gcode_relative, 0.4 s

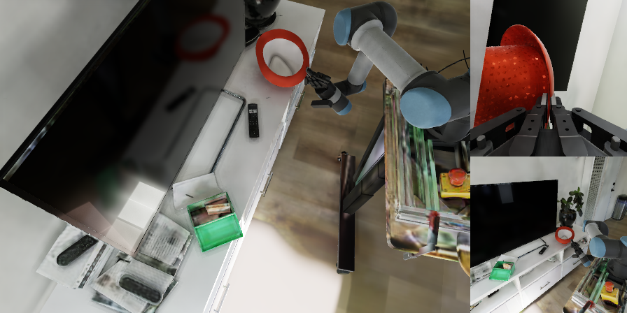R 420 -271 269, 70 -6 71, -63 42 65, 3. Camera 644 595 1215, 4 -45 -89, -100 -6 -2

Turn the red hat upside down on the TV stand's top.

G91 G1 X0.3 Y-0.3 Z-0.5 A0.2 B0.1 C0.1 S22.0
